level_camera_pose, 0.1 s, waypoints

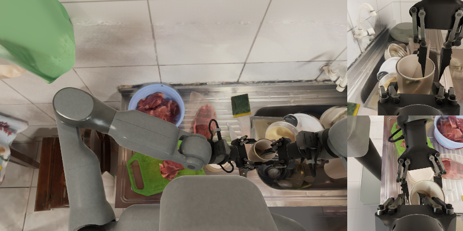R 293 878 175, -39 92 0, 0 0 100, 27. L 298 916 206, 85 51 13, 16 0 -99, 70. Camera 1166, 0 94 35, 100 0 0
R573719294461592500500500600027 L575729301585551513516500401070

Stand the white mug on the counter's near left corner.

R573716294461592501501500600028 L575729302586550513515500401028
